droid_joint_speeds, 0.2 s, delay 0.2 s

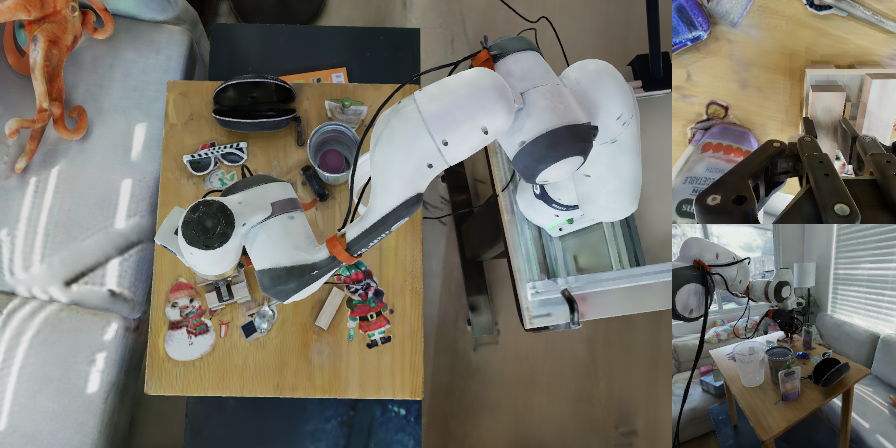R joints -11 27 25 -86 -12 118 7, 711 112 51, 13 3 -99, -16 99 0, 24. Camera 528 294 1235, -3 -20 -98, -99 14 0

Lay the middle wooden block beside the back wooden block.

[0.00, 0.00, 0.00, 0.00, 0.00, 0.00, 0.00, 1.00]
